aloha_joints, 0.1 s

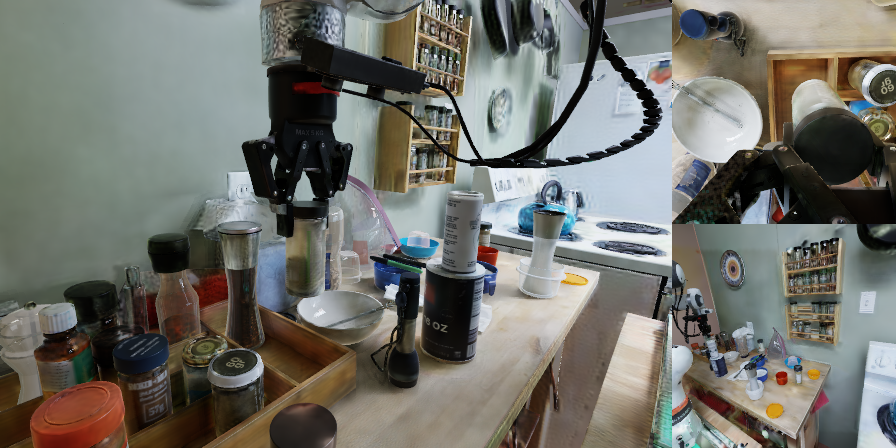R joints 39 14 10 -106 -3 121 49, 414 458 222, 0 0 -100, 0 100 0, 50. Camera 110 721 313, 68 -70 -22, -72 -70 2
[0.675, 0.247, 0.173, -1.856, -0.061, 2.112, 0.864, 0.57]

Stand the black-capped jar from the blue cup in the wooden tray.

[0.677, 0.275, 0.171, -1.868, -0.067, 2.153, 0.866, 0.32]
